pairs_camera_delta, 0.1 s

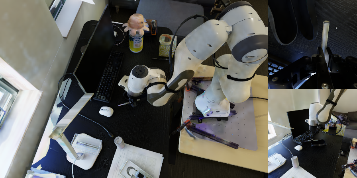R -17 77 1051, -13 45 89, 26 88 -41, 9. Camera 1102, 1 -46 -89

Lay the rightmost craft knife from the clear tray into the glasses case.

position x=+46 y=-29 z=-3 rotation rx=+0.4 ry=-3.7 rz=-5.8 grip=-9
